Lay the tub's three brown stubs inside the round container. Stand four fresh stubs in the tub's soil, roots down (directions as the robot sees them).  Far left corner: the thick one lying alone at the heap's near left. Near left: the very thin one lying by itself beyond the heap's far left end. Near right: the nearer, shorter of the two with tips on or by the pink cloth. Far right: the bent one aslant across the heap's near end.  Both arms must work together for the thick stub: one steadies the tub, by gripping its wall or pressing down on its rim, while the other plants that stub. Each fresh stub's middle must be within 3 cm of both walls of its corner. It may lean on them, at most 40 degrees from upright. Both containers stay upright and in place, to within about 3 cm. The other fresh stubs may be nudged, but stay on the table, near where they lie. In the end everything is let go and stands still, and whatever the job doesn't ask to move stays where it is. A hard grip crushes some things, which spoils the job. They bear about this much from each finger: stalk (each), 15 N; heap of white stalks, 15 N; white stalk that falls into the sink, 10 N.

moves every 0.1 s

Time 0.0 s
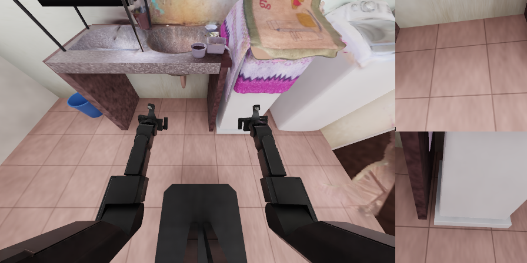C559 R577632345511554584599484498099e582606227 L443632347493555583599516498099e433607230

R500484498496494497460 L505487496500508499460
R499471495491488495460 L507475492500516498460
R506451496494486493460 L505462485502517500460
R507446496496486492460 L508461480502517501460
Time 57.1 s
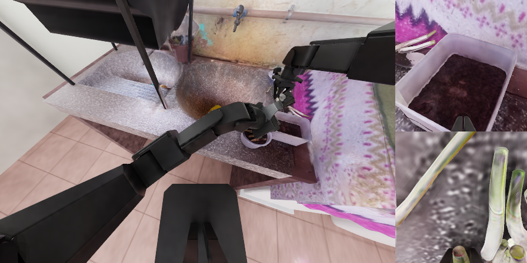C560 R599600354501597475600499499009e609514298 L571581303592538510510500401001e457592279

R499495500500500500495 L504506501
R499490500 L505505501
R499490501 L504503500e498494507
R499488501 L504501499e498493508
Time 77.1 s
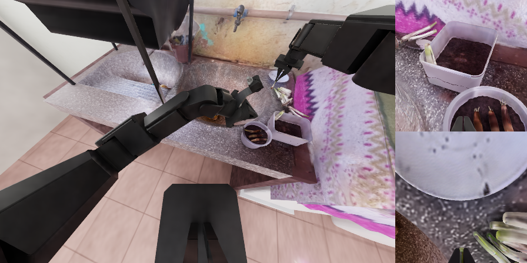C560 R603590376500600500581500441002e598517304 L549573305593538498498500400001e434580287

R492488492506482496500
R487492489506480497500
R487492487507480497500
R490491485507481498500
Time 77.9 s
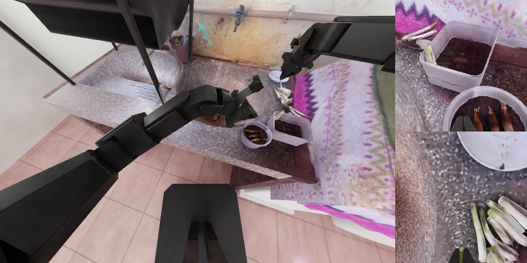C560 R599582367504597525599499488002e621509287 L549573305593538498498500400001e434580287

R488491479508482500500
R489491476508483501500
R488491476507482501500
R489491475507482501500
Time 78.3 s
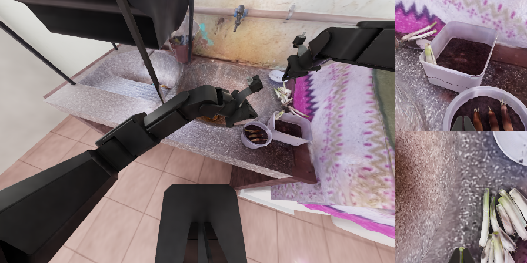C560 R596577359496593537599499513002e630507276 L549573305593538498498500400001e434580287

R488491476508483502500e521505470
R489492474508483503500e521506469
R487494473507483505500
R489498471506483503500
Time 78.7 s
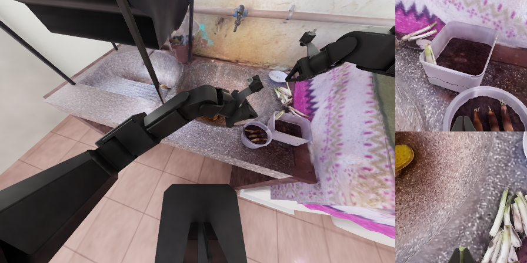C560 R592572351483587547593498537002e637508264 L549573305593538498498500400001e434580287

R489498472506483504500
R489498471506484505500
R491498472506485505500
R490500471505484505500
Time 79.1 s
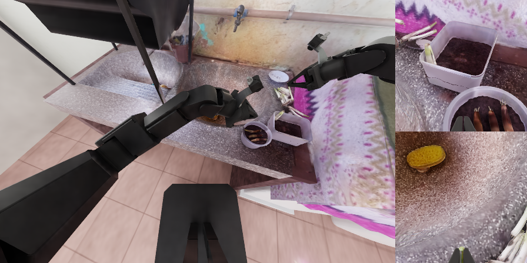C560 R588570340466579550580498559002e642508252 L549573305593538498498500400001e434580287

R491499472505484505500
R491499473505484506500
R492498474505484506500
R493499475504485506500
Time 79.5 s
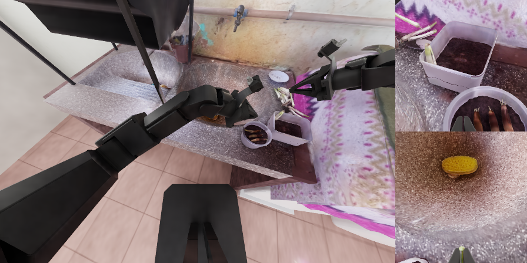C560 R583568329447571546563497578002e645509244 L549573305593538498498500400001e434580287

R493499476504485507500
R494501477503485507500
R496502479502486507500
R499502483503487507500
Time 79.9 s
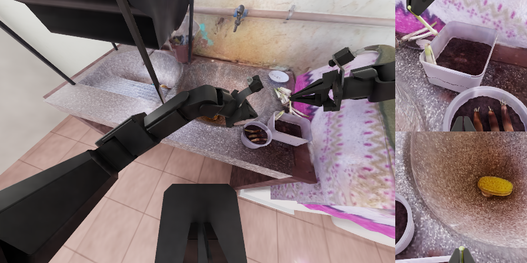C560 R577566318428562533540497592002e646509241 L549573305593538498498500400001e434580287

R501502485502487507500
R501503485501487507500
R500504488501487508500
R498505488500486508500
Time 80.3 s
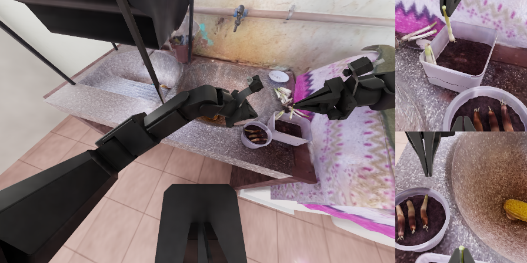C560 R576566309416551517518497598002e646510241 L549573305593538498498500400001e434580287

R496506490500486507500e498511513
R493505492500485508500e497513518
R493506493499485509500
R494507495499485509500
